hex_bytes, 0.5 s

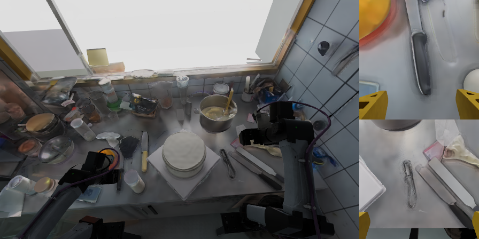R 309 566 364, -4 88 47, 100 1 5, 93. L -374 751 277, -2 92 39, 100 1 2, 61. Camera 880, -3 76 65, 100 3 0

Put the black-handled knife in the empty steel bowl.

8008008008008008000008127FE9A384E7E1770664
